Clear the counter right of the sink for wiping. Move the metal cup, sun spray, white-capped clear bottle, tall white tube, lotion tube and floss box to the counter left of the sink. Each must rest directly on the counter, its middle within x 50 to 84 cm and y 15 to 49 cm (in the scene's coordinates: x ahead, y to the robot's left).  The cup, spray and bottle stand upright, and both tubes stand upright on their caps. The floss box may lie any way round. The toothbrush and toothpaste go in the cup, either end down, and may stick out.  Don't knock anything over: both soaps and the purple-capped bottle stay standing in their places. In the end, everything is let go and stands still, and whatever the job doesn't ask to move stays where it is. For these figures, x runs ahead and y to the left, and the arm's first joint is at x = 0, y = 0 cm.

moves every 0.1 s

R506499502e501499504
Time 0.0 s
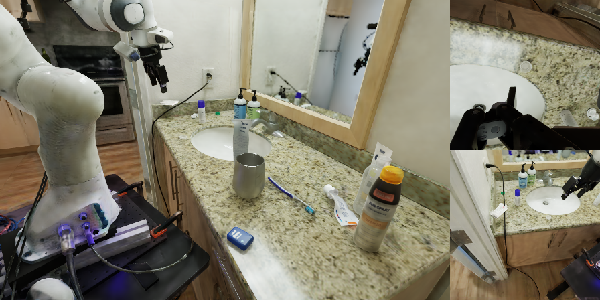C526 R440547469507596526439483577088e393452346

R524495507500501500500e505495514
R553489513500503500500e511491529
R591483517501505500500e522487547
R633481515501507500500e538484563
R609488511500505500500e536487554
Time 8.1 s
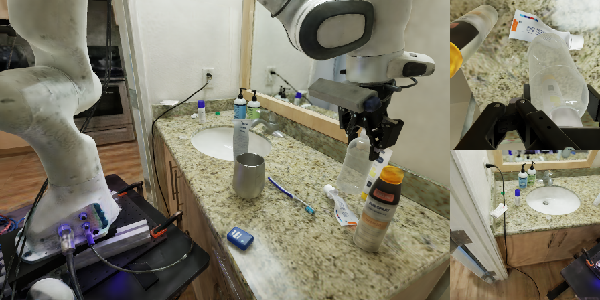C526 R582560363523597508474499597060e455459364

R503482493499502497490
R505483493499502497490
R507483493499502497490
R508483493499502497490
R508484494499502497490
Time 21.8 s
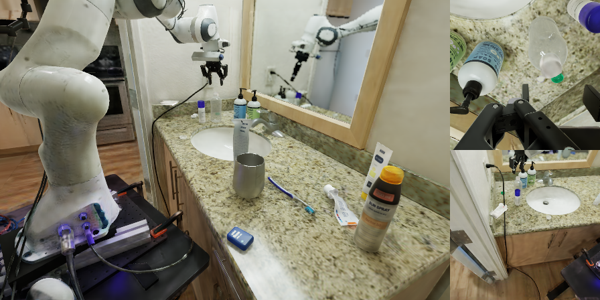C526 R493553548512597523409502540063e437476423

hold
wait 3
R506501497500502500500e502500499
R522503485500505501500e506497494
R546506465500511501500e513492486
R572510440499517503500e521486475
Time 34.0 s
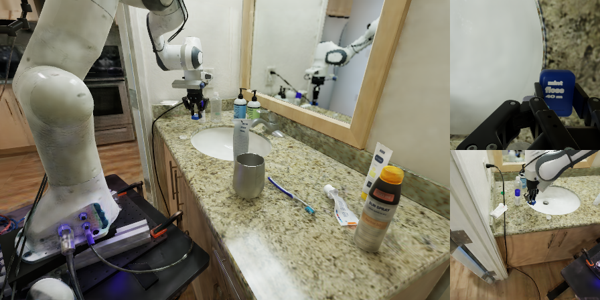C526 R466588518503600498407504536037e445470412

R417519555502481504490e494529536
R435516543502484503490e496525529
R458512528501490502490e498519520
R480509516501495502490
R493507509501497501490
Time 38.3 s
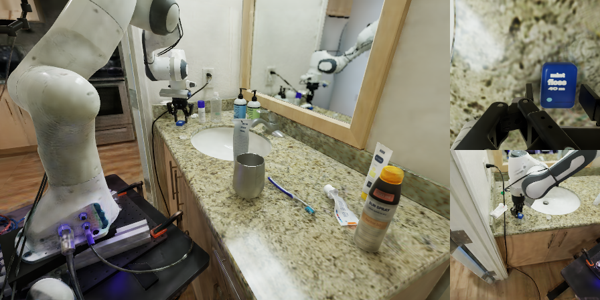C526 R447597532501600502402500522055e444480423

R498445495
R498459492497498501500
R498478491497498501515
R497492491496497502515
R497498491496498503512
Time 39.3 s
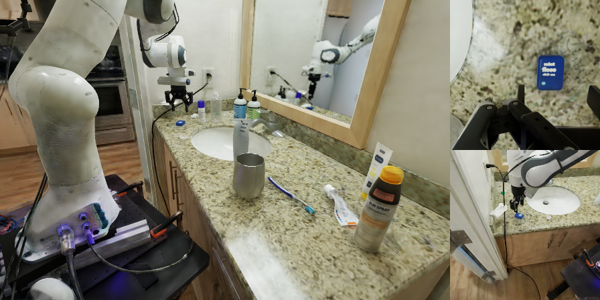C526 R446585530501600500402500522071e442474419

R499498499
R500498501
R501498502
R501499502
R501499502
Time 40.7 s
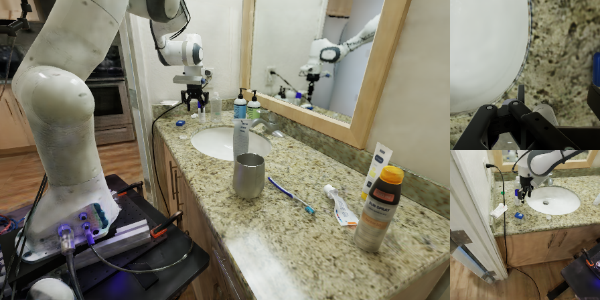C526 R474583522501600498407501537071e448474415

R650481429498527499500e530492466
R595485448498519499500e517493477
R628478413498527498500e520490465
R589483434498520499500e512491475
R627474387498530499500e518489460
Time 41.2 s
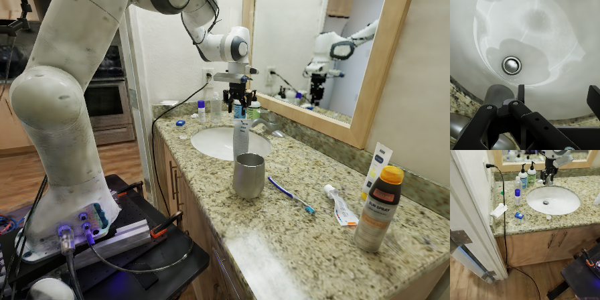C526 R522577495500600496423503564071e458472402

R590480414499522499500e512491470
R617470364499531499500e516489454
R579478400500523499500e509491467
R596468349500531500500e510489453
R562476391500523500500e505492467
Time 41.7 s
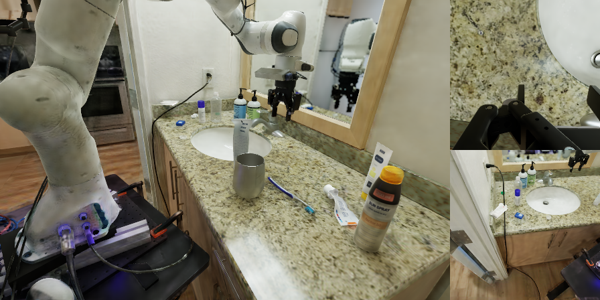C526 R560568448499600495450503587071e464470387

R571467342500530499500e504490454
R545476388500522499500e501492468
R546467343501529499500e498490457
R527476390501521499500e497493470
R524468353501527499500e494491461
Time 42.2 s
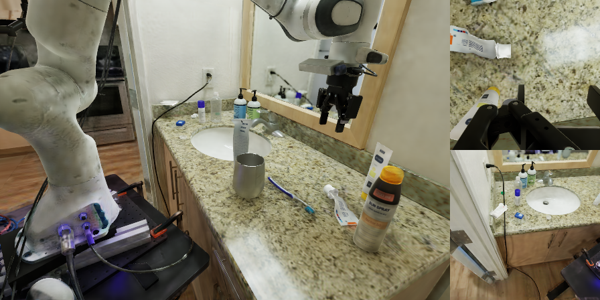C526 R579559399498600497479503598071e466467373

R512477399501519499500e495493473
R506471372501523499500e492493467
R497469364502524498500e489492466
R495476397501519498500e491494475
R491478407501516498500e490494477
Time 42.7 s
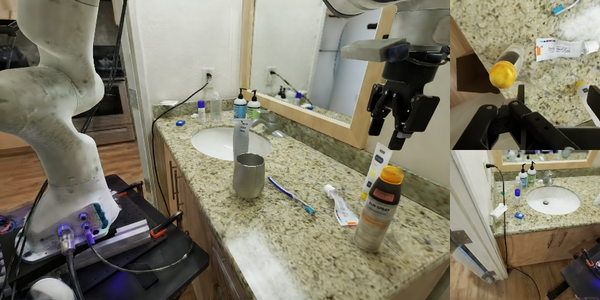C526 R581547347499600500510500600071e463465360

R491485439501512499500e492496485
R494491466500508500500e495497493
R496496485500504500500
R498499496
hold
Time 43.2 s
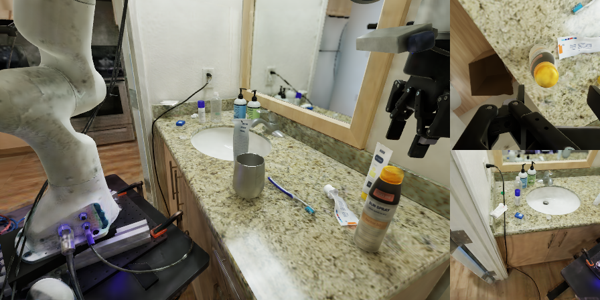C526 R579545335500600501517499598071e462464356

R499500498
R499500498
R499500497
R499500497
R499500498
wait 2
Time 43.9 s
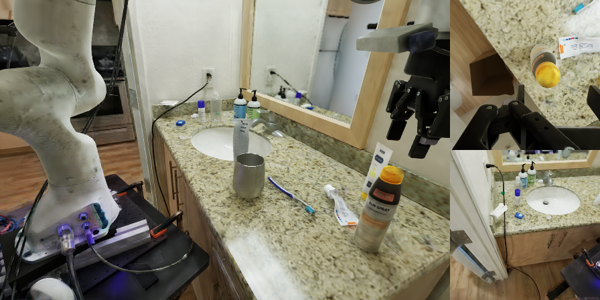C526 R579545335500600501518500598071e462464356

hold
R500515500
R501530500
R502536499
R505544499
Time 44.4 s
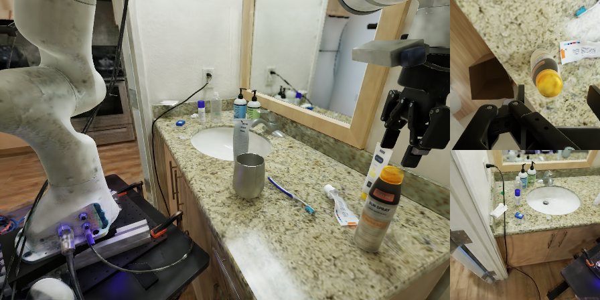C526 R578550335498600501518500598071e462465356

R506549499
R507545499
R507539499
R507532499
R507523499
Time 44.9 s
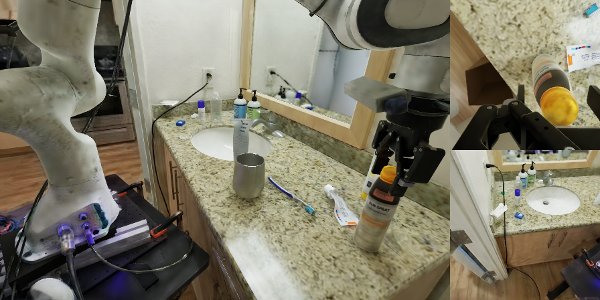C526 R577564335497600501518500598071e465467356

R507518499
R507512499
R507509499
R508507499499500497460
R508507499499500497460
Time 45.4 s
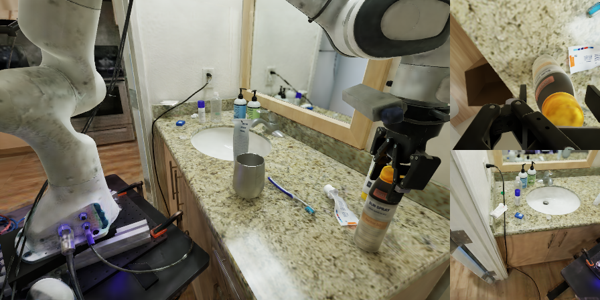C526 R577566335498600501518500598062e465467356

R507507499499500497460
R507506499499501498460
R505506499499501499460
R504505499500500499461
R504505499500500499461
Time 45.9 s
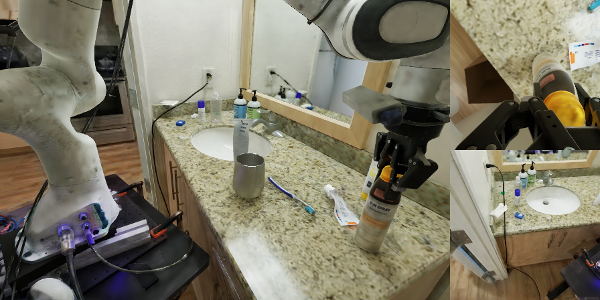C526 R579567335500600500518500598039e465467356

R503505499500500500461
R501505500
R501504500
R501504500
R501504500
R501497500
R501490500
R499474502
R498459504
R493445510
R486436516
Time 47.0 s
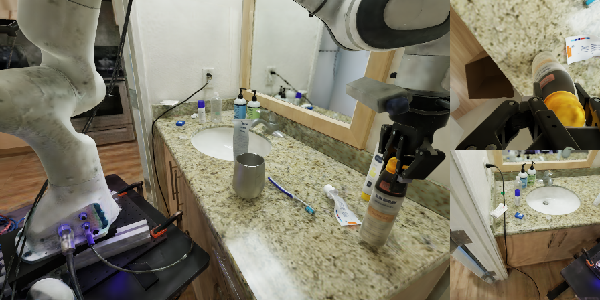C526 R580561336501600500518500598039e464466356

R481445519
R479458519
R479471516
R479481513
R479485511
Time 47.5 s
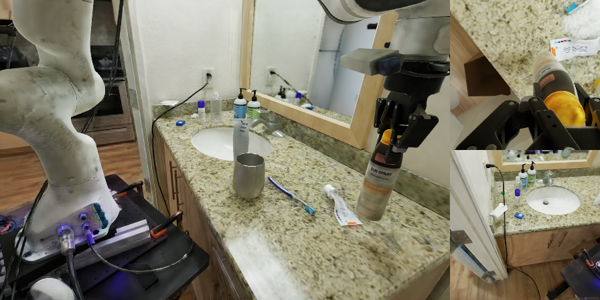C526 R578551341502600500518500598039e460463359

R480484510
R481483510
R481481510
R482482509
R484483507
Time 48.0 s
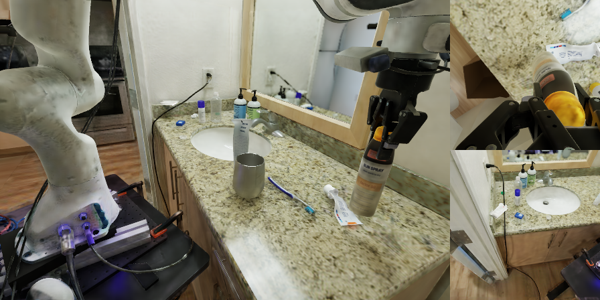C526 R576551344501600500519500598039e458461360

R485484505
R486485503
R487485503
R488485503
R489486502
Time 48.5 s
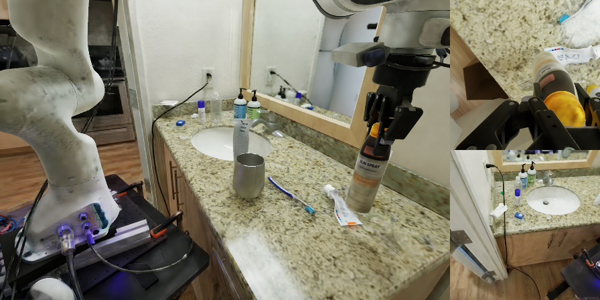C526 R574549345500600500519500598039e456460360

R492490500
R495495498
R498500497
R500503497
R501504499
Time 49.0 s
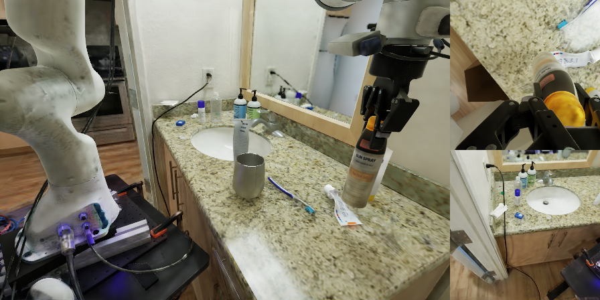C526 R572546345499600500519500598039e454459360

R502503500
R503501500
R504501500
R504500500
R504500500
R504500500
R504500500
R504500500
R504500500
R504500500
R503501500
R502501500
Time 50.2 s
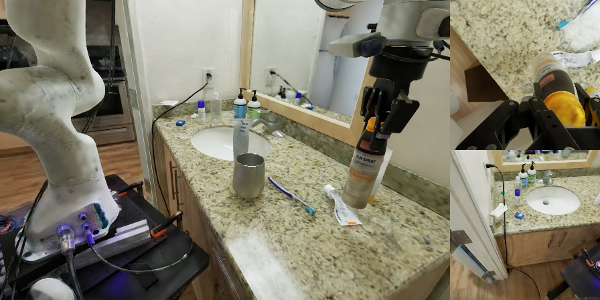C526 R572547345499600500518500598039e455459360

hold
hold
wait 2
R502500514499497500490e500500503
R505503552499490500490e503501511
R504506610499480501490e506503524
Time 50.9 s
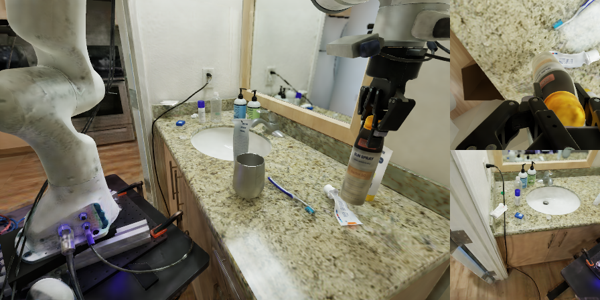C526 R573547352499600500513500599039e455459362

R495509674498468502490e509506539
R493507643498474502490e508505533
R471507675497468503490e507507542
R476504611498477502490e505506527
R447504654498468503490e502507538
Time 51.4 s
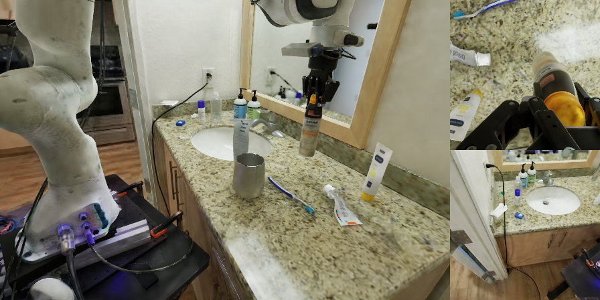C526 R568550415499600498475502597039e457461375

R457502606498476503490e501506527
R416501658498465504490e496508542
R433500611497474503490e496506531
R386497651497464503490e489508544
R414497602497474503490e492506532
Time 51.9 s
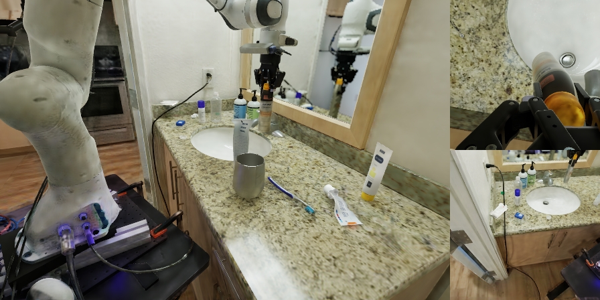C526 R539550471499600497440502580039e455463389

R366494630498465502490e484507542
R403495585498474502490e488506529
R356491603498466502490e480507538
R397493564498476502490e485506527
R355489574498469501490e477507533
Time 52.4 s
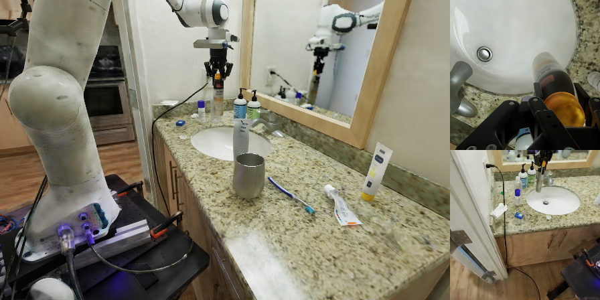C526 R491547512500600499414501550039e448465402

R399492545498478501490e484505522
R366488548499473501490e478506526
R354486541499471501490e474506526
R389489526499478501490e480505520
R398490517498481501490e480505518
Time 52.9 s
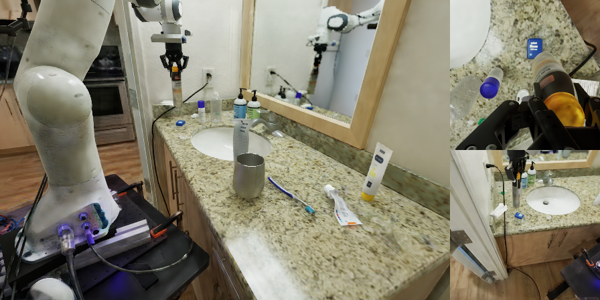C526 R440541532500600502402500519039e439466411

R433493506498486500490e487504512
R464497500497491501490e495504508
R486500497497495501490
R500502495497498501490
R503502494497499500490
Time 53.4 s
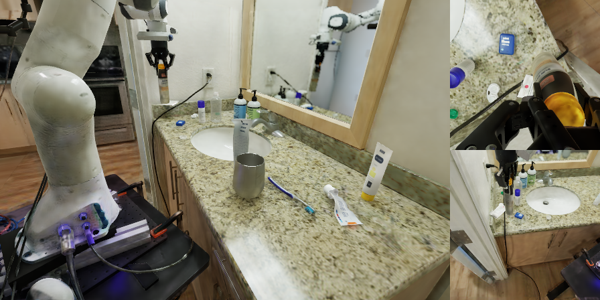C526 R427540535499600503401499511039e436466413

R502502493497498500490
R501501493497498500490
R500500494497498500490
R500500496
R499500498
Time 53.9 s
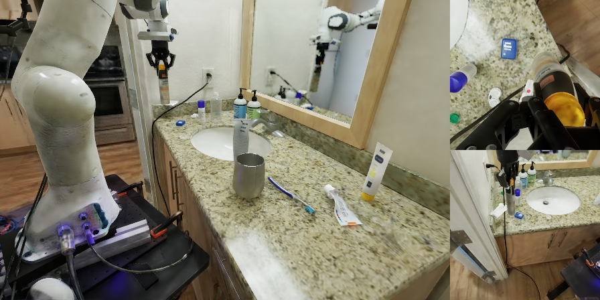C526 R428540533499600500401499511039e436467413

hold
hold
hold
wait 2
R499514500
R500529499
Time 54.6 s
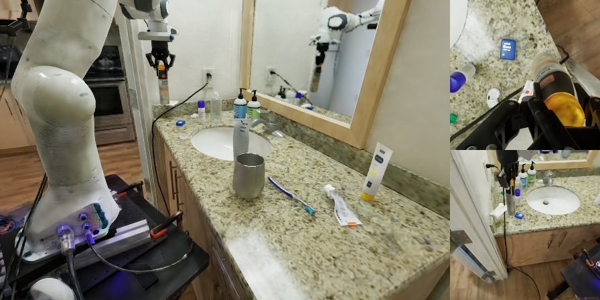C526 R427541533499600499400499509039e437467414

R500542499
R501551500
R503555501
R504554501502502499490
R504545500503503499490
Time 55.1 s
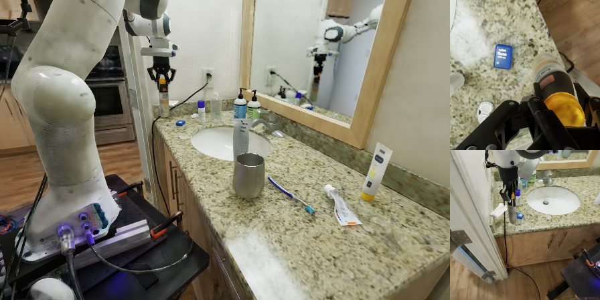C526 R427556533498600497400498507039e439470416

R503536500503503499490
R502524500503503498490
R502517500503503498490
R503511501503504498490
R503509501503504498490
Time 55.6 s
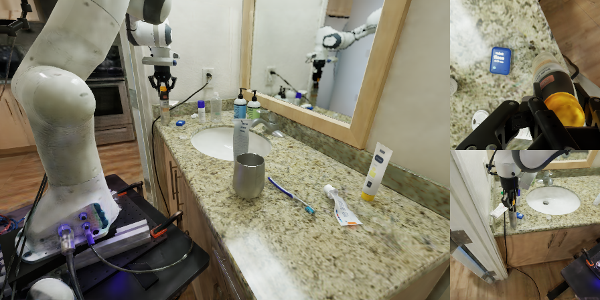C526 R427566533497600497400497507039e441473418

R503507501503504498490
R502506501503503498490
R502506501503503498524
R502505501503503498524
R502504499502503498524
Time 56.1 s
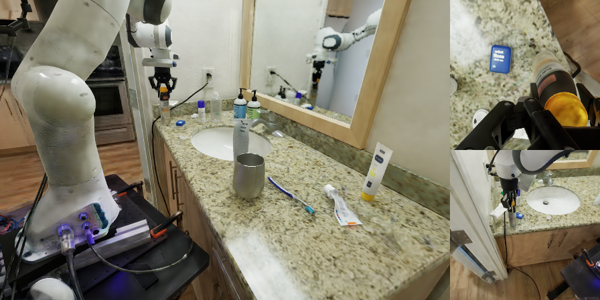C526 R427567534497600499400497508050e441473418

R502502497501502498516
R502501496501501498507
R502499497
R501499497
R501499498
